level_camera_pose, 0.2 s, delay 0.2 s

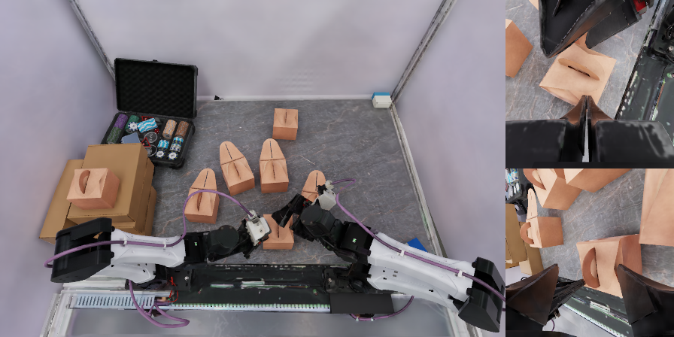R 82 826 294, -43 61 67, 74 66 -14, 83. L 20 851 249, 84 39 39, 42 0 -91, 0. Camera 952, -2 87 50, 100 2 0
R521706324457561567574566486083 L505713312584539539542500409000

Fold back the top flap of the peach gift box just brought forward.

R520709324457561567573567486084 L504716312582543538542501409000
